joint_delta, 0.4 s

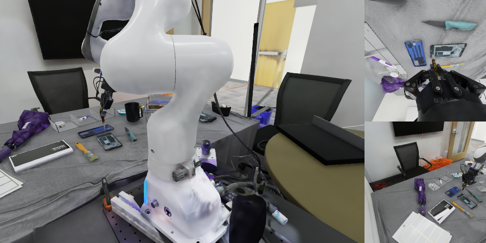R joints -26 27 19 -117 20 139 -110, 590 -14 120, 2 37 -93, -99 10 2, 18. Camera -315 224 433, 72 -58 -38, -63 -78 0

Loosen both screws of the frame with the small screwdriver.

R501509497500499510497482
